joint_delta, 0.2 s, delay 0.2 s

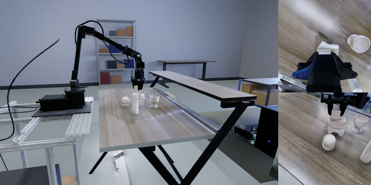R joints 0 12 16 1 63 -33, 319 6 93, 0 0 -100, 53 -85 0, 28. Camera 111 -864 283, 24 94 -24, 97 -24 0

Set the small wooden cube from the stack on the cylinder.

R502493497495506507472
